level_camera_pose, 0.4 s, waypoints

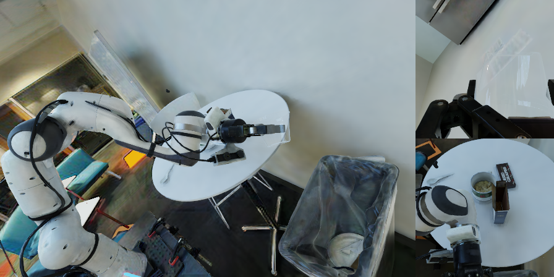R 11 331 435, 78 -7 -62, 50 66 57, 81. Camera 519, -29 50 81, 87 50 0
R503583359578493438550566557081

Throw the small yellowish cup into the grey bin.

R507586357576527441534561571082
